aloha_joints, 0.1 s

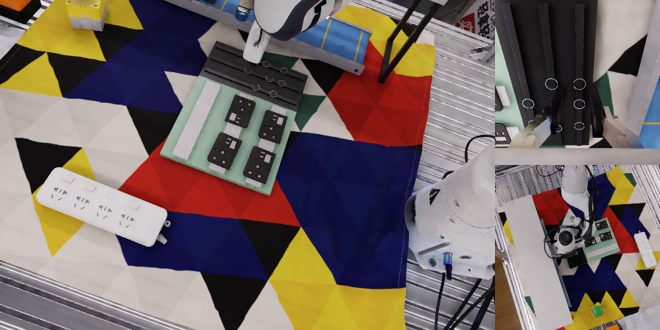R joints -23 24 -5 -133 4 157 13, 455 -251 38, 0 -1 -100, 0 -100 1, 28. Camera 399 423 743, -1 -49 -87, -94 -30 18
[-0.401, 0.420, -0.090, -2.321, 0.076, 2.743, 0.223, 0.35]

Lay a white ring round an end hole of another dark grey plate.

[-0.410, 0.458, -0.081, -2.292, 0.080, 2.748, 0.208, 0.34]
